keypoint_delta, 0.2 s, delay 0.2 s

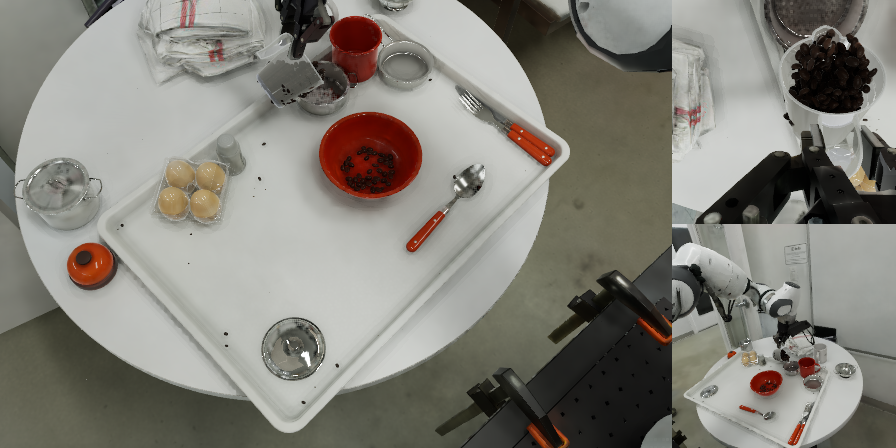R -67 660 643, -28 94 -20, 51 -3 -86, 25. Camera 828, 0 89 46, 100 0 0

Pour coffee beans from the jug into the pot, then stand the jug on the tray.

R546520531453461454425463496
